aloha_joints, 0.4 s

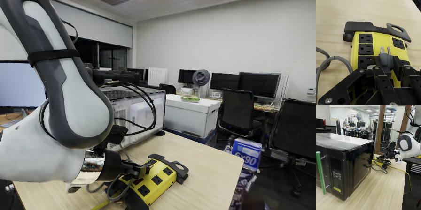R joints -20 25 -9 -136 156 136 -1, 538 -265 67, 86 -18 -48, -8 -97 22, 25. Camera 226 -532 380, 79 57 -24, 59 -80 5
[-0.351, 0.445, -0.165, -2.376, 2.730, 2.373, -0.010, 0.28]

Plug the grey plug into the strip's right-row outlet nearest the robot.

[-0.376, 0.360, -0.108, -2.288, 2.437, 2.724, 0.333, 0.00]
